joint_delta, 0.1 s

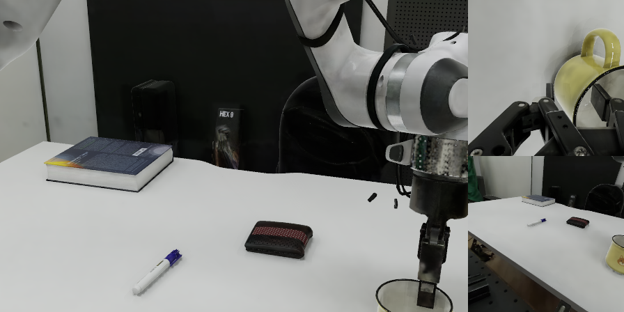R joints -31 39 -2 -102 -7 129 -116, 494 -346 72, -23 0 -97, -97 2 23, 40. Camera -232 -335 525, 88 33 -35, 35 -94 0

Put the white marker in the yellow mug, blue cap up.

R501491500492500494501499
